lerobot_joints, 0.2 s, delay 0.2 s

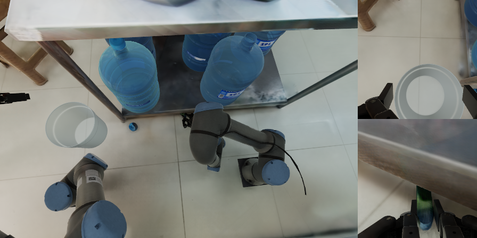R joints -18 -155 -137 73 57 23, 407 -121 26, 71 45 -53, 53 -85 -1, 23. L joints -44 -53 -111 -85 70 40, 373 546 521, 48 -1 -88, 1 -100 1, 87. Camera 77 4 1089, 28 -7 -96, -10 -99 5
{"right_j1.pos": -17.9, "right_j2.pos": -154.8, "right_j3.pos": -137.4, "right_j4.pos": 73.0, "right_j5.pos": 57.2, "right_j6.pos": 23.2, "right_grip.pos": 26, "left_j1.pos": -44.4, "left_j2.pos": -53.2, "left_j3.pos": -111.0, "left_j4.pos": -85.0, "left_j5.pos": 70.0, "left_j6.pos": 40.5, "left_grip.pos": 100}

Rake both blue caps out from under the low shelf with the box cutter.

{"right_j1.pos": -23.9, "right_j2.pos": -155.8, "right_j3.pos": -136.4, "right_j4.pos": 78.7, "right_j5.pos": 75.4, "right_j6.pos": 8.6, "right_grip.pos": 0, "left_j1.pos": -44.4, "left_j2.pos": -53.2, "left_j3.pos": -111.0, "left_j4.pos": -85.0, "left_j5.pos": 70.0, "left_j6.pos": 40.5, "left_grip.pos": 100}
